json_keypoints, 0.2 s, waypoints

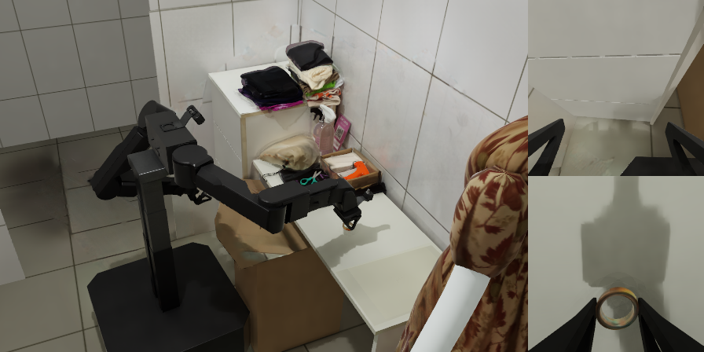R 583 -496 56, 24 0 -97, -7 -100 -2, 39. L 317 264 -204, 85 8 -52, 0 -99 -15, 100. Base. Camera -340 -1622 1239, 38 73 -56, 89 -46 0
{"right": {"points": [553.9, -496.4, 172.9, 584.8, -466.8, 56.9, 580.6, -525.7, 55.9]}, "left": {"points": [215.0, 254.0, -141.5, 317.0, 204.5, -213.0, 317.1, 322.6, -194.8]}, "base": [0.0, 0.0, 0.000]}

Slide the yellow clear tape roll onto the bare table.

{"right": {"points": [547.7, -510.8, 169.3, 578.3, -489.4, 53.1, 574.6, -533.2, 52.4]}, "left": {"points": [215.0, 253.9, -141.7, 317.0, 204.4, -213.2, 317.2, 322.5, -194.9]}}
